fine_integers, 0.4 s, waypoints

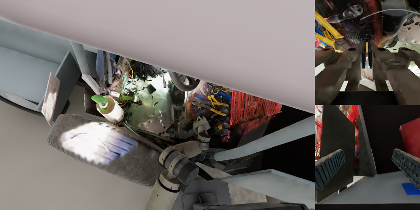R 256 -519 344, 56 0 -83, -51 -78 -35, 76. L 559 80 66, 54 -20 -82, -31 86 -41, 4. Camera 175 433 1329, 36 -8 -93, -7 -100 6
25607,-51877,34392,-26665,9334,-8214,7560,55872,8006,6609,-5772,25298,-4416,366

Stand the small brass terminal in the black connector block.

25607,-51878,34391,-26666,9334,-8214,7560,55731,7885,5856,-4366,25490,-3980,0
